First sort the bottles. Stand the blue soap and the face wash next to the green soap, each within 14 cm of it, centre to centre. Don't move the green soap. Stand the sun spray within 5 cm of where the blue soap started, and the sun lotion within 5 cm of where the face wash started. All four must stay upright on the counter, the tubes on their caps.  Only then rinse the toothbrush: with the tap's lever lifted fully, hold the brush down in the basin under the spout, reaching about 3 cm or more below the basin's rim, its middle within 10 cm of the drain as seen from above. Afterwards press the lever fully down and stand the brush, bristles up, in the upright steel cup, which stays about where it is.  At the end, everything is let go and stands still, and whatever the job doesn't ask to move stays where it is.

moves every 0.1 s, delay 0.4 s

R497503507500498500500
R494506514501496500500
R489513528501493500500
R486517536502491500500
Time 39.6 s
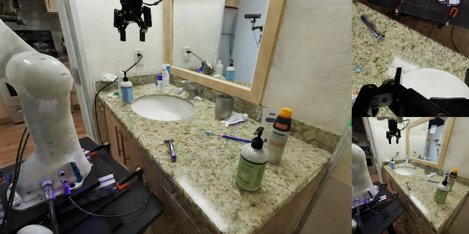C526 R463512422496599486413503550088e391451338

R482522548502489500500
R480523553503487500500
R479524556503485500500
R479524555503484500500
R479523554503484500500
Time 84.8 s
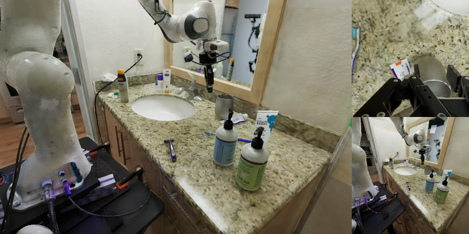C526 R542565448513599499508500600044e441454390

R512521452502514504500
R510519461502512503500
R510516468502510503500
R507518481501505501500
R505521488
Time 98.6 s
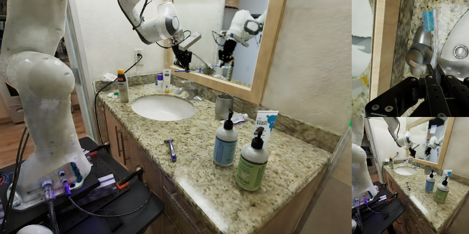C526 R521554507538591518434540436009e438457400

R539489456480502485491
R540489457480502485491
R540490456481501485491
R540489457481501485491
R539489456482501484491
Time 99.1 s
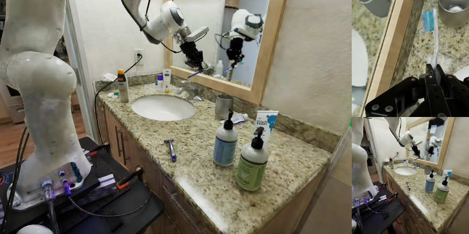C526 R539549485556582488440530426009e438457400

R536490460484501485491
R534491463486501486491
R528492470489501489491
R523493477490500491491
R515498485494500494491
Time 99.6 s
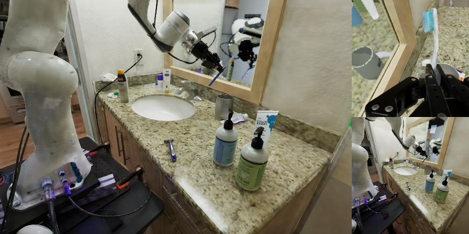C526 R560543461574555462444518419009e440459402

R511502490497500495491
R506508496
R504511499
R502507502
R502502502
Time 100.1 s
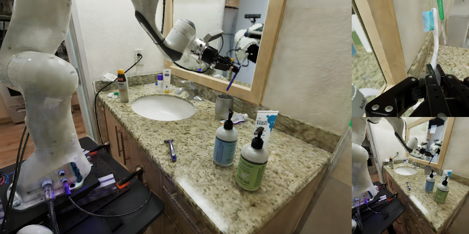C526 R571540447580536452445512417009e443461404

R502499501
hold
hold
R501501501
R501501501
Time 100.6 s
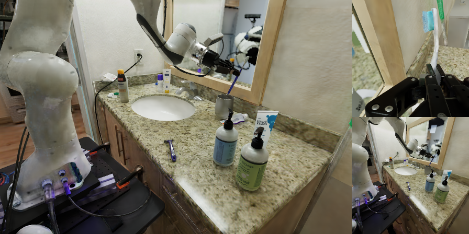C526 R572543446581534452446512417009e443462405

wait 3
R499508501
R498515502
R495529504
R493537505
R492540505
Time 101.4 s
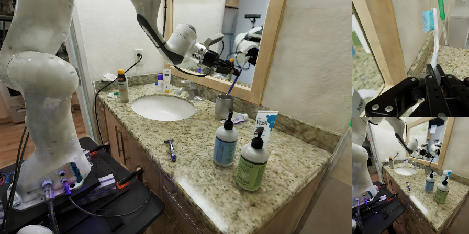C526 R572543446581534453446513417009e444463405

R493536504
R495525504
R496518503
R497512502
R498510501
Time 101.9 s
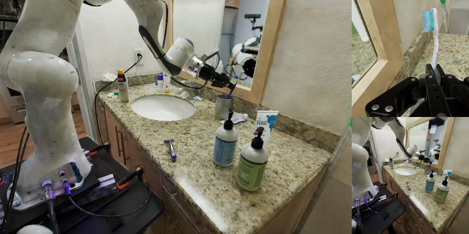C526 R569560448581534453446512417009e446468411

R499505501
hold
hold
hold
hold
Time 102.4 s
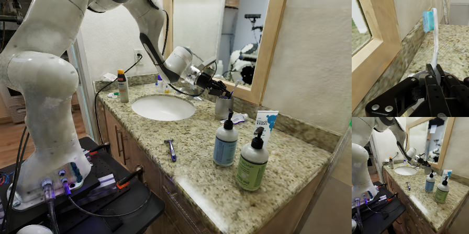C526 R567569449581534453446513417009e448472414

R500499500499500500516
R500498499499500500516
R500498500500500500516
R500499500500500501507
R496496502
R491492504
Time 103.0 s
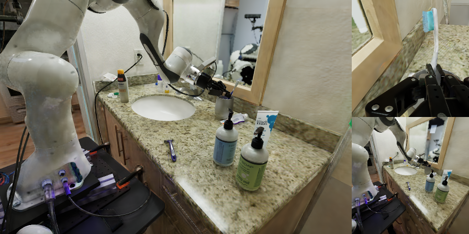C526 R567569449581534453446512417013e448472414

R484482509
R479475511
R480467510500501500534
R482464507500501500534
R487468505500500501540
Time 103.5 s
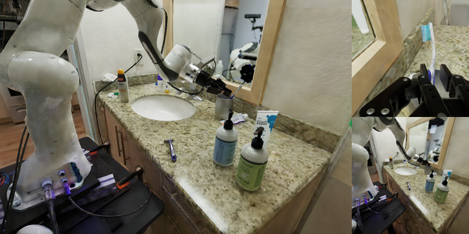C526 R565565452581534453447512416025e445469413

R489475504500500501540
R494485502499500500540
R496491502499501500533
R498497501500501500523
R499498500500500501514
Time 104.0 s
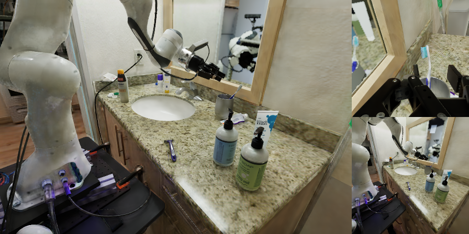C526 R557549456581534453446513417050e439463408

R499500499500500501505
hold
hold
hold
hold
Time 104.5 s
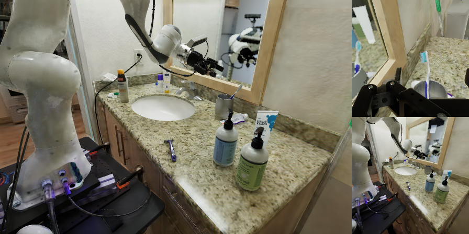C526 R555545457581534452446512417088e438461407

hold
hold
hold
hold
hold
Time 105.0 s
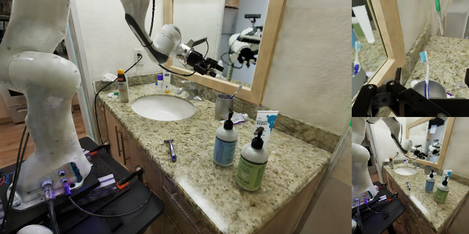C526 R555545456581534452446512417088e438461406

hold
hold
hold
hold
hold
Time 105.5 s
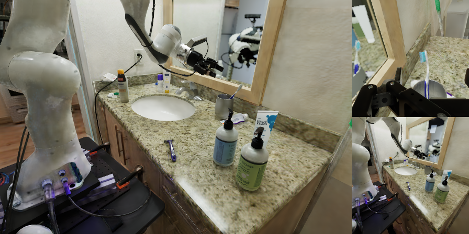C526 R555545456581534452446512417088e438461406

hold
hold
hold
hold
hold
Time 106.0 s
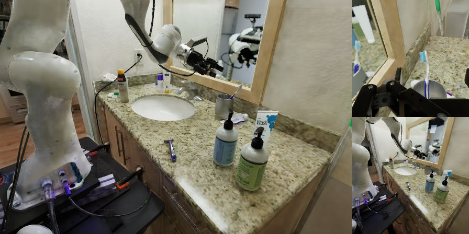C526 R555545456581534452446512417088e438461406

done
